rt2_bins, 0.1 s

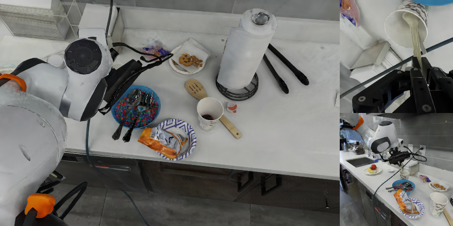R 672 19 194, 54 14 -83, -68 66 -33, 9. Camera 167 -207 873, 46 2 -89, 2 -100 -1

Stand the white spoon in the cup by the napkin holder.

0 128 128 124 128 128 128 254
